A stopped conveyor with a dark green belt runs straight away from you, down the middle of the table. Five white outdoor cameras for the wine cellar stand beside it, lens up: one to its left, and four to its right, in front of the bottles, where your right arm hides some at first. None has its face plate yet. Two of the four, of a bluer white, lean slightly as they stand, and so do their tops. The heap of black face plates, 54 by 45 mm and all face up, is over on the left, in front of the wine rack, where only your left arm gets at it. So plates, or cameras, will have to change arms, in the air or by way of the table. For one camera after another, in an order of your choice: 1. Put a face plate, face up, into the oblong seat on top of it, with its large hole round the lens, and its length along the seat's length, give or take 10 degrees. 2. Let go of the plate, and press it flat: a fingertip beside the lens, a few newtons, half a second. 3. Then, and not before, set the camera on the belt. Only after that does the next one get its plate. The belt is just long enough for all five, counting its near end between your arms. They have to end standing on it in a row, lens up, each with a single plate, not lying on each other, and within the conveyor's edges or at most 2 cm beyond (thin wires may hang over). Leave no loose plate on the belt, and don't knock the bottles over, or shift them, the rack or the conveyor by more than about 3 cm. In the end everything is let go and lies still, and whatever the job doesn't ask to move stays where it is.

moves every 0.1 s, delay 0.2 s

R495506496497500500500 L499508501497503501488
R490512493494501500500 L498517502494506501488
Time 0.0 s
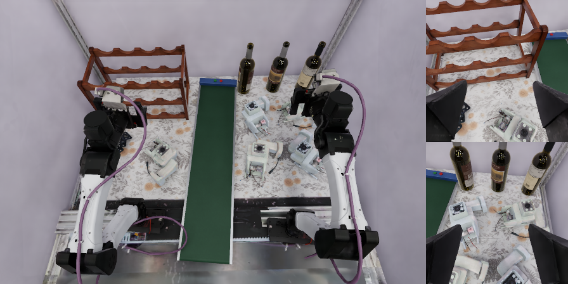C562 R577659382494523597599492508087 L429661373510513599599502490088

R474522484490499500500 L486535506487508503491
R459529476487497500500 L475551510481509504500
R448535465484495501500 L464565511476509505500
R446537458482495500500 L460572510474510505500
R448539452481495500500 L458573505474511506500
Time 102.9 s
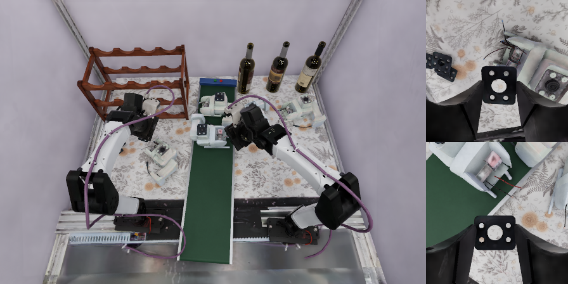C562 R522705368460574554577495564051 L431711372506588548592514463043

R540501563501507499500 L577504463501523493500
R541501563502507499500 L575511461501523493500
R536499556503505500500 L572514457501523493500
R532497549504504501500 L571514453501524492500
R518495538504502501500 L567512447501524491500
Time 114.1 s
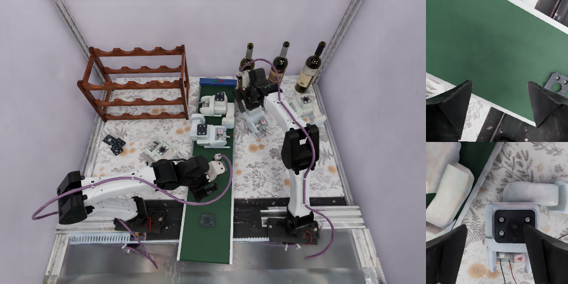C562 R536718417478579557589493545074 L490720324552581526545500411074

R505523489491501498500 L443484560499461500500
R498497502501499499500 L439483556499461500500
R498494500499499498513 L434483549499461500500
R498491498496499497513 L431482544499461500500
R509488505494500496510 L427486537498461500500
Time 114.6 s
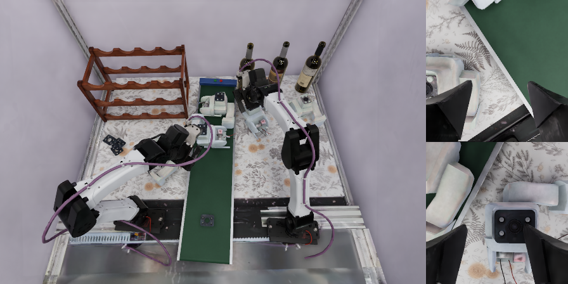C562 R536718417478579557589493545078 L467713352530581551586500449074

R518485514493501496500 L424490533497461501500
R521496519496501497500 L422494530497461500500
R523508518498500497500 L421497529498461500500
R518515508501499498500 L420504529499462500500
R509511506505498499500 L419508529501463500500
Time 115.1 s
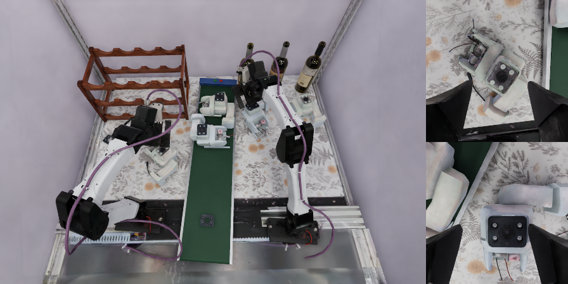C562 R540719420481585550591495542087 L438707367501581559600499499074

R500506502505496499500 L419514529502465500500
R497490505508496500500 L419517531504466500500
R495480509509496501500 L419519529505469500500
R497480509508496501500 L419521526505470500500
R498480509508496500500 L425521521505474501500
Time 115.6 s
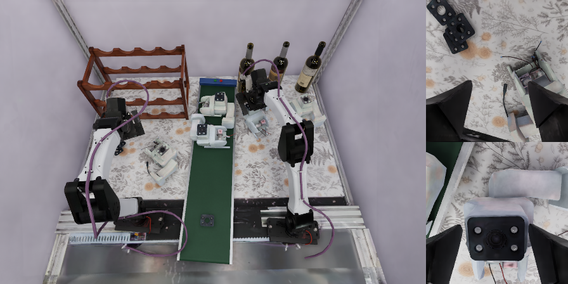C562 R543729418484587546591495541087 L406714374475583551590501543074

R497480509508496500500 L432520517505477501500
R497481509508496500500 L452523513503485501500
R498480509507496500500 L468525511501491501500
R498481509507497500500 L484521510501496500500
R498481508507497501500 L492518508
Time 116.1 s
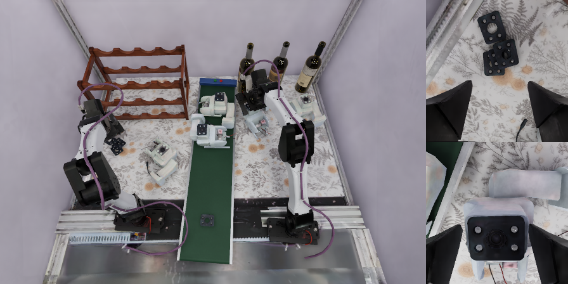C562 R543729418484587546591495542087 L385723376464583542576501565074

R497482507506498501500 L495513504
R498484505505499501500 L496511502
R498491503 L497513499
R499499501 L497513498
R499503500 L497514497498498499500
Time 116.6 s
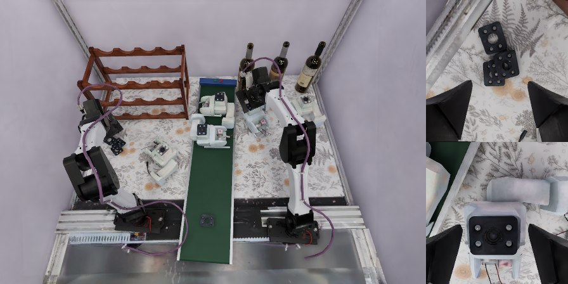C562 R543723420482584552589492544087 L383725379462582544576500566074

R499503500 L497514497497498499500
R499503500 L498513497497498499500
R499503500 L498508497
R499503500 L499503498
R499503500 L498499500
